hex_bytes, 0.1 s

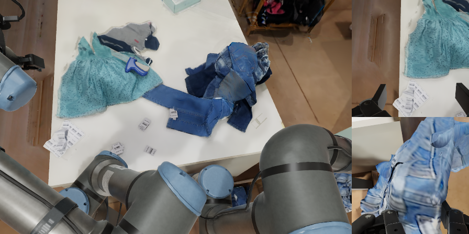R 715 782 118, -1 94 34, 100 0 4, 48. L -392 565 424, -10 89 45, 98 0 20, 88. Camera 977, 8 89 46, 100 -10 0

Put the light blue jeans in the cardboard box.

7857F19667F080082CE48800800800800800800000
